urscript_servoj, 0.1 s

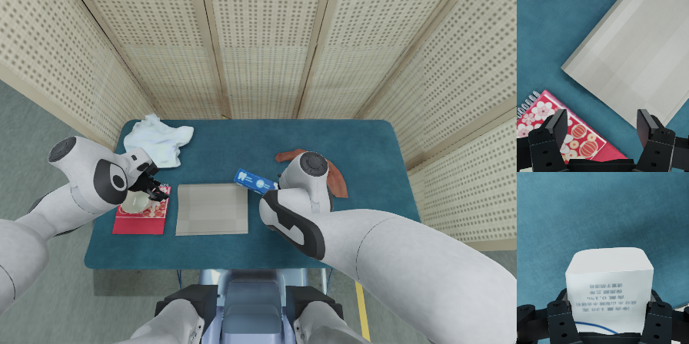R joints -25 5 41 -147 8 156 76, 448 -112 120, 5 13 -99, -92 39 0, 48. L joints 12 -4 2 -145 -17 137 28, 440 327 174, 2 -21 -98, -73 -67 13, 58. Camera 234 -24 877, 37 0 -93, 1 -100 1
servoj([-0.4438, 0.0864, 0.7133, -2.5724, 0.1334, 2.7149, 1.3285]) # right
rq_move(111) # right
servoj([0.2154, -0.0751, 0.0271, -2.5223, -0.2951, 2.3901, 0.4964]) # left
rq_move(80) # left

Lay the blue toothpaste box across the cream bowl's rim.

servoj([-0.4254, 0.0843, 0.7303, -2.5484, 0.1338, 2.6949, 1.3038]) # right
rq_move(229) # right
servoj([0.1771, -0.1084, 0.0014, -2.5431, -0.3245, 2.3856, 0.5694]) # left
rq_move(73) # left
